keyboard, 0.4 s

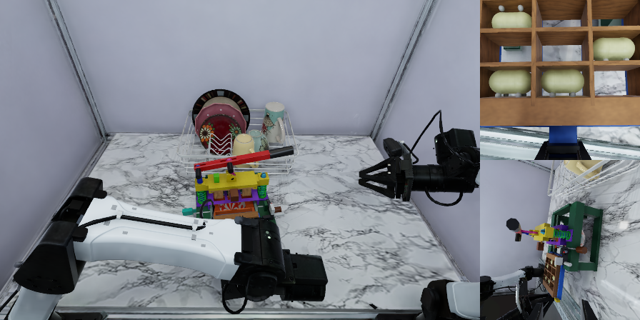R 302 422 444, -89 32 34, 39 91 16, 29. L 19 538 267, -6 88 47, 99 -2 15, 22. Camera 652, 1 64 77, 100 -2 0

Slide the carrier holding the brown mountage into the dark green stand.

L> a1 w9 x22
